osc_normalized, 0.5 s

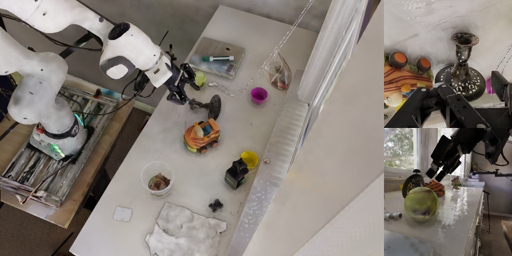R 450 187 83, 60 15 -79, 2 98 20, 55. Camera 679 -485 1009, -18 50 -85, 94 33 0

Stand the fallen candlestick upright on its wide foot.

[0.005, 0.002, 0.001, 0.000, 0.000, 0.000, -0.25]
